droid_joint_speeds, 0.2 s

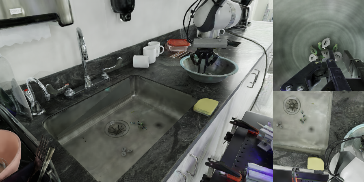R joints -15 7 -18 -140 3 145 33, 401 -269 187, -2 -1 -100, 94 34 -2, 21. Camera 193 590 572, 50 -69 -52, -82 -57 -3

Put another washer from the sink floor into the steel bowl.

[0.00, 0.01, 0.00, 0.01, 0.01, 0.01, -0.01, 1.00]
